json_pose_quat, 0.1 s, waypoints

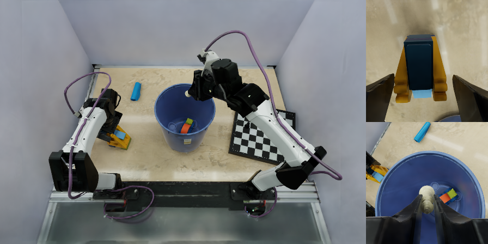R 305 -24 355, 65 58 -49, 52 -81 -27, 17. L 245 334 129, 13 39 -91, 97 -26 3, 84. Camera -157 16 958, 48 -1 -88, 0 -100 1
{"right": {"position": [0.305, -0.024, 0.355], "rotation": [0.249, -0.846, -0.177, -0.438], "gripper": 0.017}, "left": {"position": [0.245, 0.334, 0.129], "rotation": [0.117, -0.774, -0.597, -0.177], "gripper": 0.084}}

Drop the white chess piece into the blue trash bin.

{"right": {"position": [0.285, 0.001, 0.263], "rotation": [0.251, -0.839, -0.242, -0.418], "gripper": 0.000}, "left": {"rotation": [0.119, -0.774, -0.596, -0.177]}}
